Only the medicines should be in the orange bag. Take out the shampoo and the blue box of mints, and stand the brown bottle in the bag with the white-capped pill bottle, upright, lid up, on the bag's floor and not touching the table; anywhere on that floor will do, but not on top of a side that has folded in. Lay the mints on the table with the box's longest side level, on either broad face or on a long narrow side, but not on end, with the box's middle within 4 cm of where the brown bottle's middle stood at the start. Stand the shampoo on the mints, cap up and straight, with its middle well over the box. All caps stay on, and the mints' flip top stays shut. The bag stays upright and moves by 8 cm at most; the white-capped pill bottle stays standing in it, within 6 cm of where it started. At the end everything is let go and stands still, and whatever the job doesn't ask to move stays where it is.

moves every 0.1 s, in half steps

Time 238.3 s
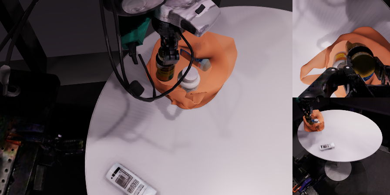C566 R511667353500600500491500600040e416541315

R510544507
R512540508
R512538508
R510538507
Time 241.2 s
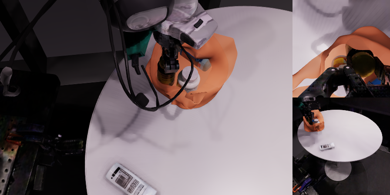C566 R512677354500600500491500600040e422545317

hold
hold
R500498500500500500514
R500498500500500500513
R500498500500500500513
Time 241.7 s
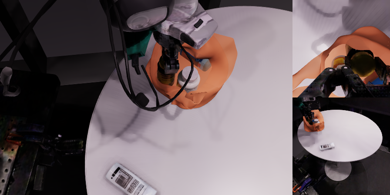C566 R513677354500600500491500600049e422545317

R500498500500500500508
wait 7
R497480501
R497462501
R505452503500508500500
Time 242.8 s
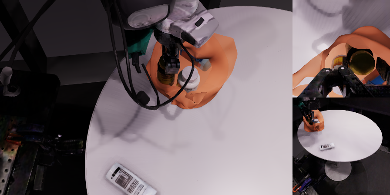C566 R513676354500600500492500600053e422544317

R513450506500514500500
R529464515500528500500
R540480522500540500500
R550496526502548501460
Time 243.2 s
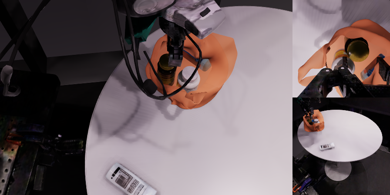C566 R516669355500600499506501600052e421544317

R555510532502552501460
R556534535502552501460
R554552539503554502473
R546568539503554502489
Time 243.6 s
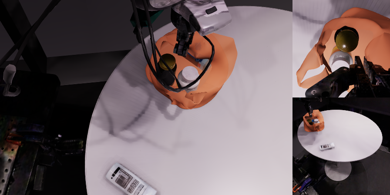C566 R522671358501600498532502595010e425548320

R542576541503554502500
R539570543506548502507
R536562546507544500507
R534554550508540498523
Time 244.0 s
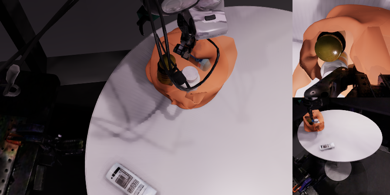C566 R526680362499600497554503584016e431554324

R532546553507536497516
R530540552507526497531
R529538551507516497518
R530536549508510498532
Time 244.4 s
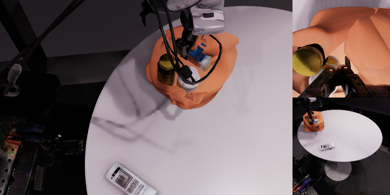C566 R528684368500600497563503578047e434559328

R528536548507508500519
R527540545507506500530
R526542544507504500518
R520548535507504500514
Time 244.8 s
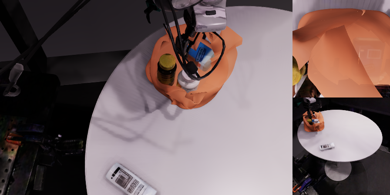C566 R530688372500600497564502577078e437563330

R515548527507504500500
R513546521507504500500
R513538516507504500500
R513534516507504500500
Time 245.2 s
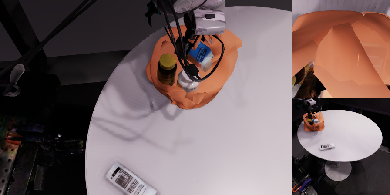C566 R531692373499600497563503577079e439566331

R513532516508504498500
R513532516508504498500
R512534515508504498500
R512532515507504500500
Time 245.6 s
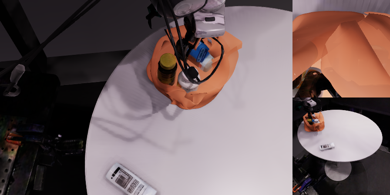C566 R531695373499600497564503577079e440567332

R512526515507504500500
R510522514506504499500
R510518514507504497500
R510516514507504497500
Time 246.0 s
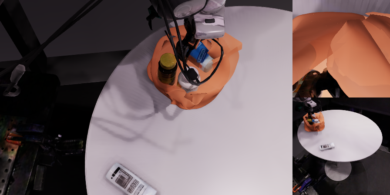C566 R531696374500600498564502577079e440568332

R509514511506504499500
R507510507
R505506503
hold
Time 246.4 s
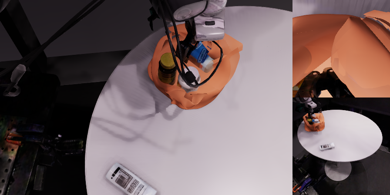C566 R532698375500600499566500575079e441570333

hold
hold
hold
hold
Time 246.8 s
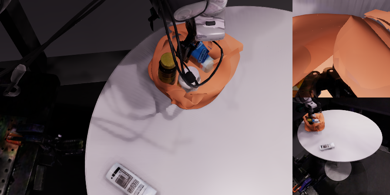C566 R532698375500600500566500575079e441570333

hold
hold
hold
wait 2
R498498499500500500460
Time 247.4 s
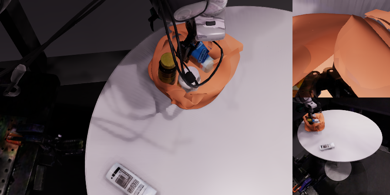C566 R532698375500600500565500576079e441570333

R498498499500500500460
R498498499500500500460
R497498498500500500460
R497498498500500500460
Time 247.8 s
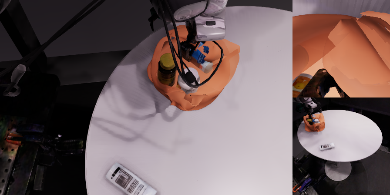C566 R533698375500600500565500576060e441570333

R497498498500500500460
R497498498500500500460
R497498498
R497498498
R497498498
R497498498
R497498498
R497498498
R495480497
R494464494
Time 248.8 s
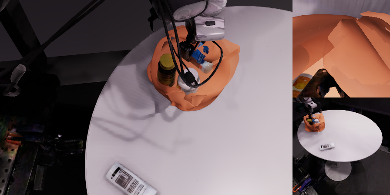C566 R532697375500600500565500576060e440569333

R496440492
R493424488
R490414486
R488410485
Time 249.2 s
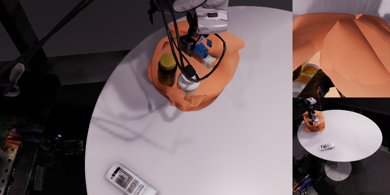C566 R533688374502600500565499576060e437564331

R488408485
R488408485
R488404485
R490400483
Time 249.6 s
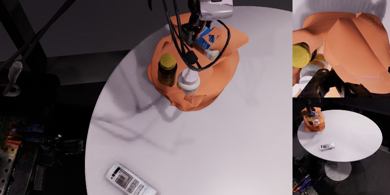C566 R532674372502600500565499576060e432557328

R490396483
R491394484
R493412486
R493428488
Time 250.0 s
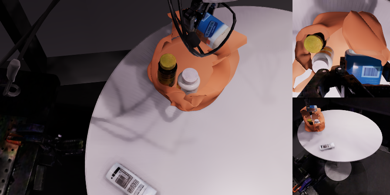C566 R531659370501600500565499576060e427551326

R496458492
R499482494
R499496497
hold
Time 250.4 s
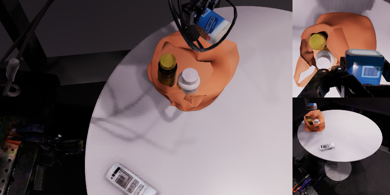C566 R530656369501600500565499576060e425549325

hold
R506496499
R506496499
R506496502
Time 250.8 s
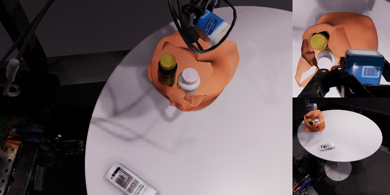C566 R530656369501600500565500576060e426549325

R507496504
R506496506
R506498506
R504502505
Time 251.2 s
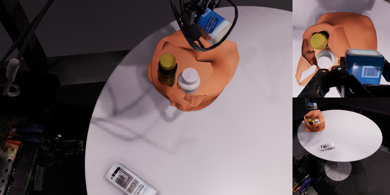C566 R530655369500600500565500576060e426549324

R503504502
R504506501
R504506501
R504506501
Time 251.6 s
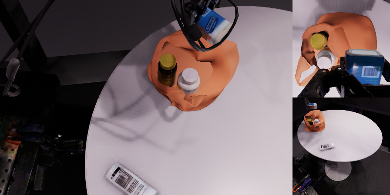C566 R530655369500600500565500576060e426550324

R503504502
hold
hold
hold
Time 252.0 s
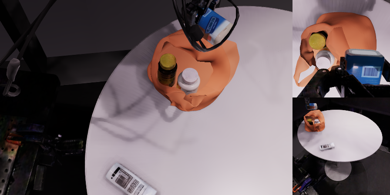C566 R531655369500600500565500576060e426550324

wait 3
R488500482
R476500467500498500490
R458500445500496500490
R439498425500494500490
R433492421501494498490
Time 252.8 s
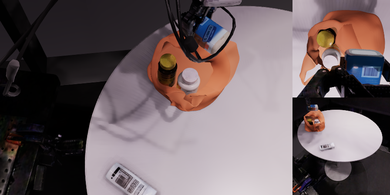C566 R529657365498600499564501576060e426549323

R423488417501492496490
R420486415501492496490
R417488412501492496490
R416490410501492496490
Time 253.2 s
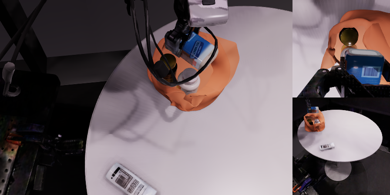C566 R520656352498600499562502579060e418542318

R416490410502494494490
R418492411502494494490
R418494411502492494490
R417498412502492494490
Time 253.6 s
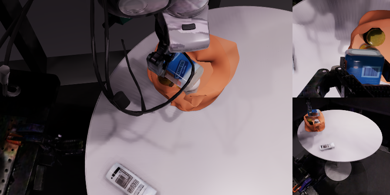C566 R512656342498600499560502580060e410538313

R420500415502492494490
R422514419502492494490
R426526421502492494490
R428534425502492494490
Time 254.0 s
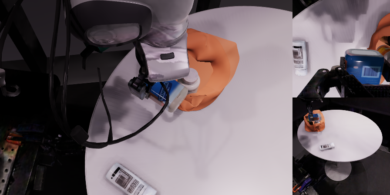C566 R502659329498600500557502582060e403534309

R439554440501492496490
R451568455501494496490
R461578469502494494490
R475588480502494494490
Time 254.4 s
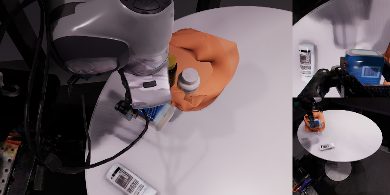C566 R496669322499600499554501584060e403534308

R483598489501496496490
R491600492
R495598497
R496586499501496498490
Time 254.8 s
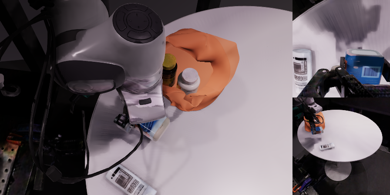C566 R495683321499600499553502585060e411538310

R496572502
R498556503
R501542503
R502532501
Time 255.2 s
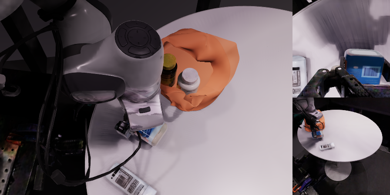C566 R494691321498600499552502585060e417541312

R503524499
R503522499
R503516499
R502516501
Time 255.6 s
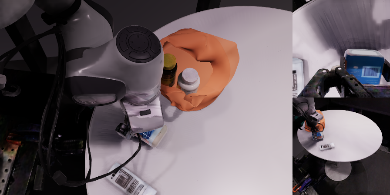C566 R494695321498600499552502585060e420543313

R500518500
R501520498
R501516498
R501512498
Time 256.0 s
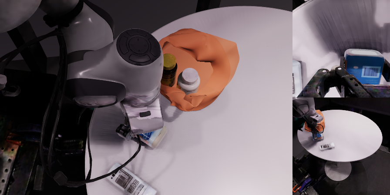C566 R494697321498600499552502585060e421544313

R501506498
hold
hold
hold
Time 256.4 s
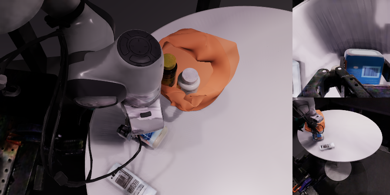C566 R495697321499600499552501585060e422544313

hold
R495502497
R492502497
R491502499
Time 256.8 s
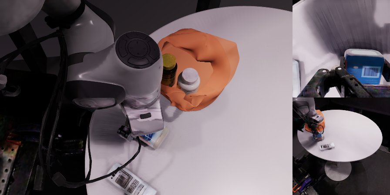C566 R495698321500600499552501585060e422544313

R493500500
R497498501
hold
R500496500
R500496500
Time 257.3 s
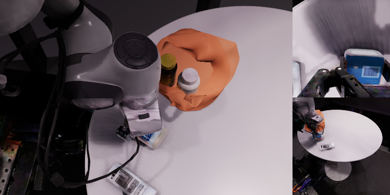C566 R494698321500600499552501585060e422544313

R500496500501500498518
R500496500501500498518
R500496500500500500518
R497496501500500500512
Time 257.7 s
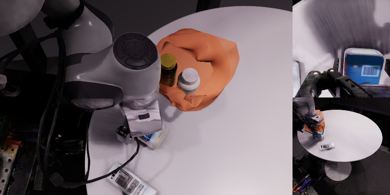C566 R495698321500600500552500585078e422544313

R497496501
R497496501
R497496501
R496498499
R496498499
R496498499
hold
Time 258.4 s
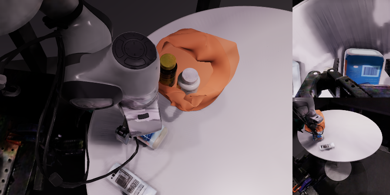C566 R494698321500600500552500585078e422544313

R500480500
R500464500
R500432493
R497408483
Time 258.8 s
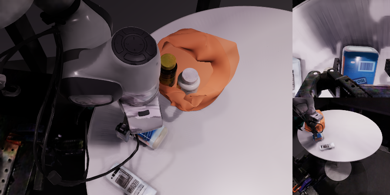C566 R495693322501600501552499585078e418542312

R495414465505500513500
R493432447512500525500
R498462428518500534500
R509488419522500539500
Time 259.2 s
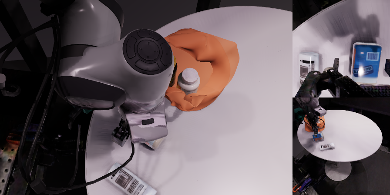C566 R492681315489599507552499585078e412538307

R520506417524500543500
R524518417524500543500
R530528419523500545500
R533534419523500545500
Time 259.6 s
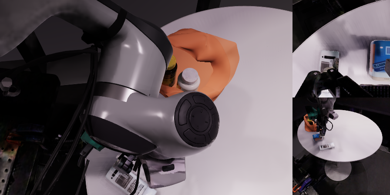C566 R490679302469593520552499585078e419541302

R534536421523500545496
R532534428521500541500
R531534439516500533500
R530530448513500528500
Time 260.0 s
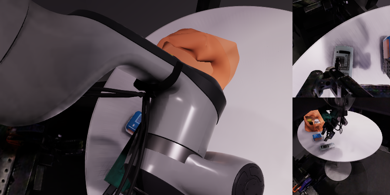C566 R492680292453583530552499585074e432550296

R526526457510500524500
R522522464510500521500
R521522466507500519500
R517522468506500516500
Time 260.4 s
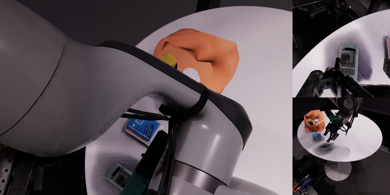C566 R493680288446577534552498585074e438556293

R516524472503500514500
R513524473503500514500
R512524472503500514500
R513524470503500514500
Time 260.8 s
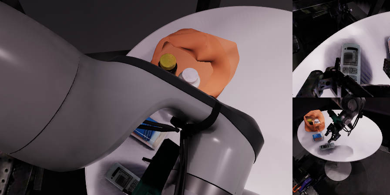C566 R493680286443573537552498585074e440559291

R512524472502500511500
R513524477499500509500
R510524482497500508500
R509522487498500506500
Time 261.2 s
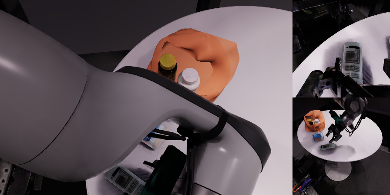C566 R494680285442572538552498585074e442561290

R509522487498500506500
R509522487497500505500
R508522488497500505500
R506518492
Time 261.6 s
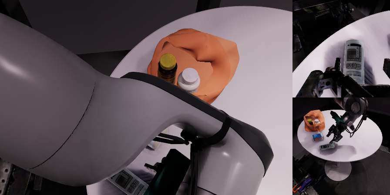C566 R494682283441571538552499585074e444563289

R503510495
R503502499
R502496501
R499492502
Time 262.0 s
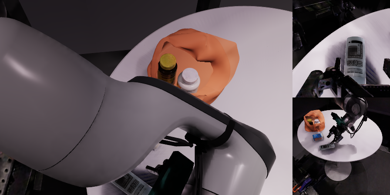C566 R495684283439571537552500586074e445566289

R497494501
R496494499
R496494499
R494494501
R496496502
R496496502
R496496502
R495496504
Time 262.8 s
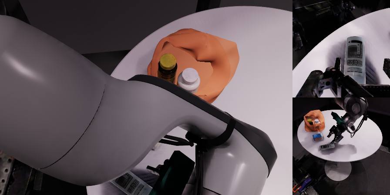C566 R495683283440571537552500585074e445565290

R493498503
R493500503
R496502502
hold
